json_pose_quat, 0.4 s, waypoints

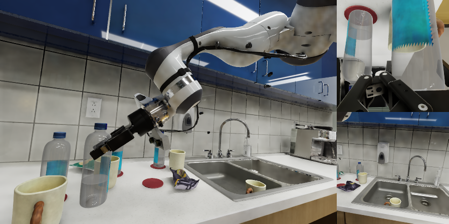R 441 462 175, 0 80 -60, -100 0 0, 67. Camera 32 441 271, 91 -40 6, -40 -91 8
{"arm": {"position": [0.441, 0.462, 0.175], "rotation": [0.316, -0.632, 0.634, 0.315], "gripper": 0.067}}

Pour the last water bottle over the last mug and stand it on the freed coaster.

{"arm": {"position": [0.445, 0.436, 0.181], "rotation": [0.319, -0.631, 0.633, 0.316], "gripper": 0.028}}
